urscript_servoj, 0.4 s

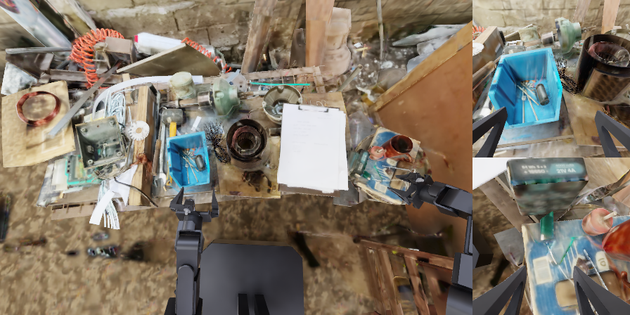R joints -43 48 22 -42 -3 73 10, 503 -472 110, 42 39 -82, 81 -56 15, 51. L joints -3 -5 1 114 5 1 -43, 437 228 173, 93 0 -37, 0 -100 0, 99. Camera 374 99 885, 25 1 -97, 4 -100 0
servoj([-0.7547, 0.8349, 0.3756, -0.7344, -0.0480, 1.2716, 0.1703]) # right
rq_move(126) # right
servoj([-0.0491, -0.0940, 0.0218, 1.9833, 0.0926, 0.0143, -0.7434]) # left
rq_move(2) # left

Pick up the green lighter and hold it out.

servoj([-0.7701, 0.7795, 0.4214, -0.6728, 0.0159, 1.2151, 0.1073]) # right
rq_move(128) # right
